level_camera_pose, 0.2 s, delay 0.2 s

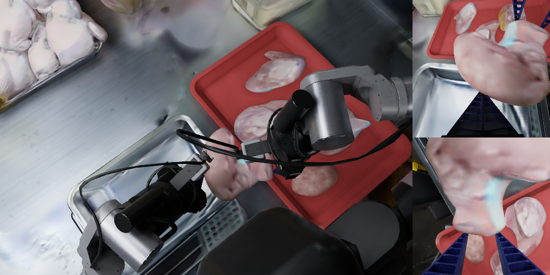R 155 828 229, -21 98 -7, -20 3 98, 45. L -10 835 204, 49 66 57, 70 9 -71, 0. Camera 1026, 0 94 33, 100 0 0
R539707307479598493480503598045 L498709301549566557570509429000

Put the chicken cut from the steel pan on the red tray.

R543706309477597492480503598044 L506707302551565556568509428000
